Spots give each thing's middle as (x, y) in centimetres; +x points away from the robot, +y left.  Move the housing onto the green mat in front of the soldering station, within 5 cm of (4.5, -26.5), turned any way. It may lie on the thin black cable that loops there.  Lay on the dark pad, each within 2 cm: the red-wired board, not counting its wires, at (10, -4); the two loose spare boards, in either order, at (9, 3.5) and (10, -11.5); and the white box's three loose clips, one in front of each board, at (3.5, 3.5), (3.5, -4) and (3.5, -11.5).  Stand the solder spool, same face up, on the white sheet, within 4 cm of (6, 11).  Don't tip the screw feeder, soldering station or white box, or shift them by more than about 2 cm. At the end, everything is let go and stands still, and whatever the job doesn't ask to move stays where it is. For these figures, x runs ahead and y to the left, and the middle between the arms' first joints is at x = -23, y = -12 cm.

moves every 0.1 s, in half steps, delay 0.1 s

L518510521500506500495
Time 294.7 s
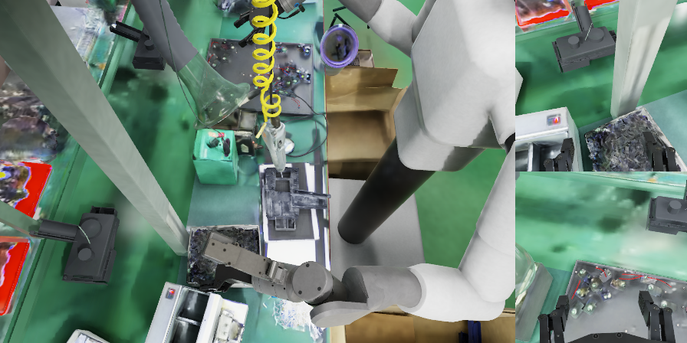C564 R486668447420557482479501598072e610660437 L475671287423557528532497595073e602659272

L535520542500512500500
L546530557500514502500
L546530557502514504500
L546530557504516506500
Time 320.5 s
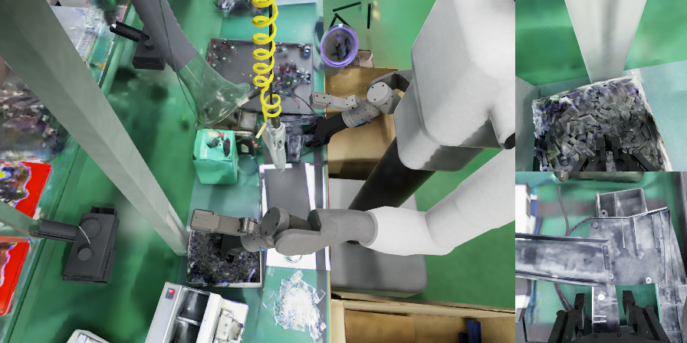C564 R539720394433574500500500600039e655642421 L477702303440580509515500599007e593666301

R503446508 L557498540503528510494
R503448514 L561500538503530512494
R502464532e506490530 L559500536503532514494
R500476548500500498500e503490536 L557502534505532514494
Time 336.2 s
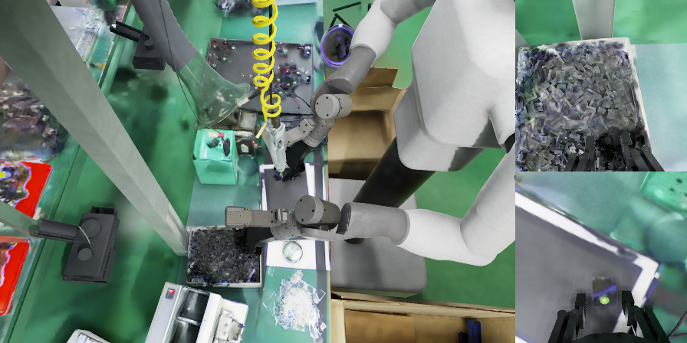C564 R519720362456585471445500584038e588652451 L490708307435576500499499600024e610665297

L500506500500500500477
L502506500500500500484e500498478
L502504500500500500493e500498478
L502504498498500500494
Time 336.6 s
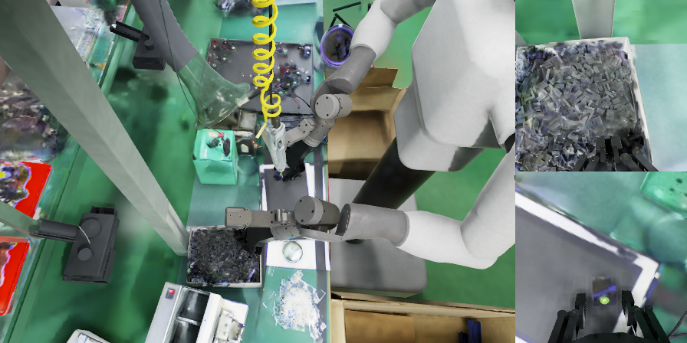C564 R519720362456585471445500584038e588652451 L490708307435576500499499600007e610665296

L502494500500500500494
L502484500
L500468500
L498458500
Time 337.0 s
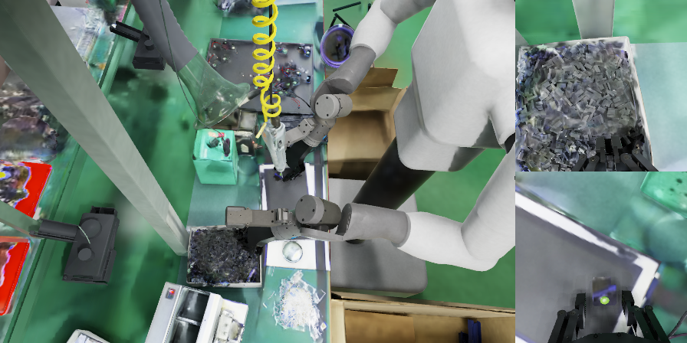C564 R519720362456585471445500584038e588652451 L491706307436577500499500600007e610665295

L496470498e491500487
L496486498e495498482
L498496496
L498496502
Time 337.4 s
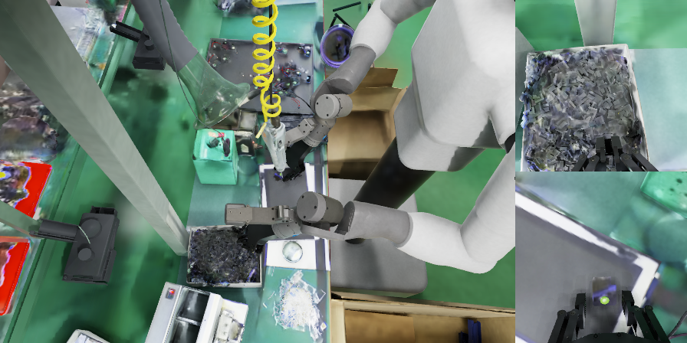C564 R519720362456585471445500584038e588652451 L491703307436577500499499600007e609665294

L498496500
L498496500
L498498500
hold
hold
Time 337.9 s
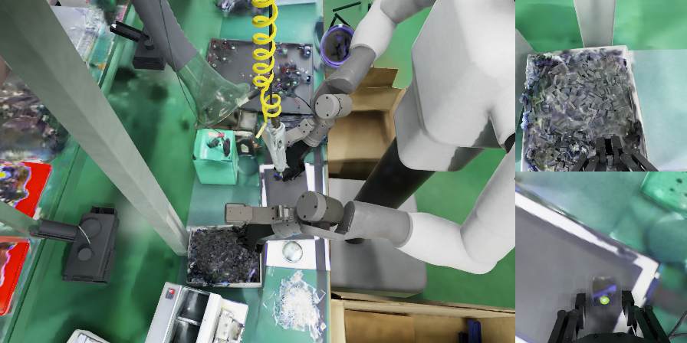C564 R519720362456585471445500584038e589652451 L490702307435576500499499600007e610664292

hold
R498474506498504502500 L517496513500508500494
R499446510498506504500 L536492525500518502494
R488436527493518511500 L549494532500524502494
R483446543489526517500 L551496532498526502494
R485464561491530519500 L549496532500528504494e532466421
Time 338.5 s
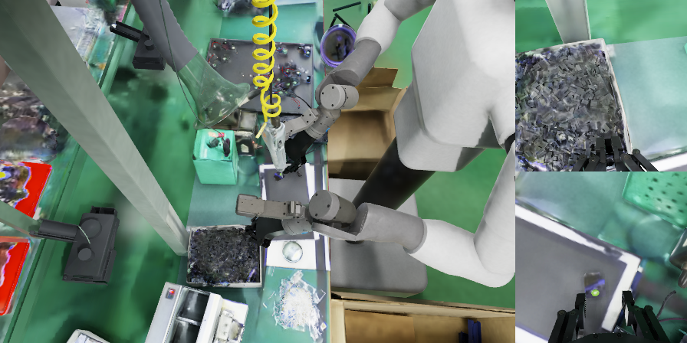C564 R518711368448581474454499589038e593651455 L497700313434575509513499599007e615661284

R487472565491530519500 L548498530500528504494e530460416
R491478567493526517500 L548504526498530504494
R493482569495522514500e548478530 L546504531500530504494
R491484569495514510500e541472535 L544508527500530502494
